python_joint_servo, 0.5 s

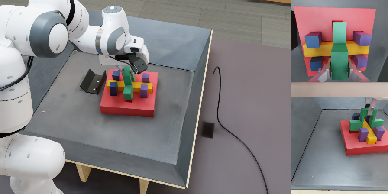R joints 6 20 -16 -122 -4 143 30, 574 -114 149, 1 -13 -99, 17 -98 13, 31. Camera -331 -448 1076, 64 18 -75, 27 -96 0
arm.servo_j([0.110, 0.346, -0.284, -2.122, -0.068, 2.489, 0.522])
arm.gripper.move(0.031)

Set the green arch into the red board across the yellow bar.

arm.servo_j([0.104, 0.365, -0.277, -2.121, -0.053, 2.507, 0.517])
arm.gripper.move(0.000)
